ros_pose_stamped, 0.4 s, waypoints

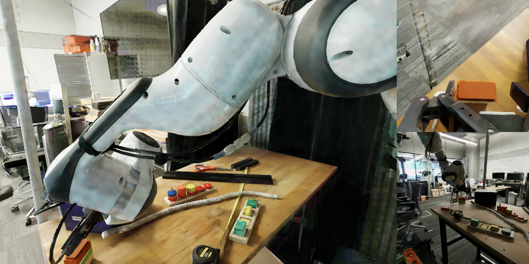R 649 394 85, 47 44 -77, 70 -71 2, 76. Camera 93 461 471, 71 -65 -25, -68 -73 -5
pose: {position: {x: 0.6494, y: 0.3940, z: 0.0846}, orientation: {x: -0.869, y: -0.359, z: -0.318, w: 0.120}}
gripper: {position: 0.0761}

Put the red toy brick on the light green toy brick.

pose: {position: {x: 0.6428, y: 0.3944, z: 0.1659}, orientation: {x: -0.887, y: -0.358, z: -0.270, w: 0.109}}
gripper: {position: 0.0797}
